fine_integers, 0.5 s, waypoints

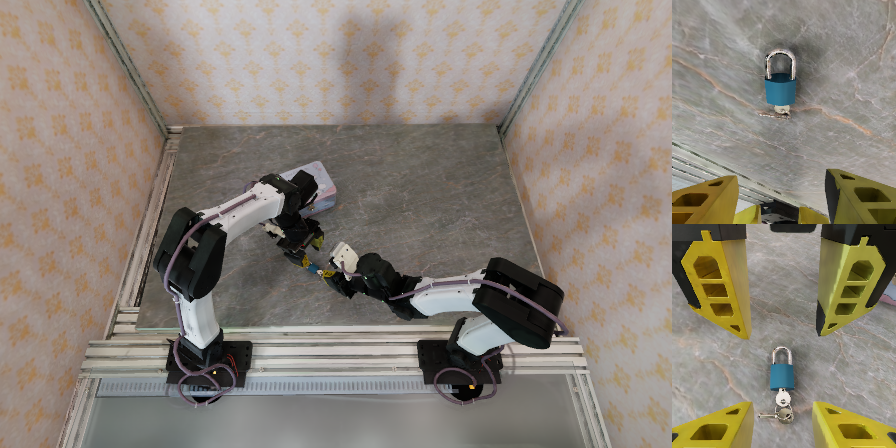R 201 8 86, 50 71 -49, 82 -58 0, 28. L 239 62 86, -24 -32 -92, 83 -56 -2, 44. Camera -162 6 963, 49 -1 -87, -1 -100 1
20075,840,8574,-21034,-10896,-12324,2765,23937,6230,8629,25736,13679,-5525,4423

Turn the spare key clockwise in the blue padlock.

20079,845,8572,-21035,-10898,-12322,2795,23737,6360,9321,25729,13672,-5512,4460
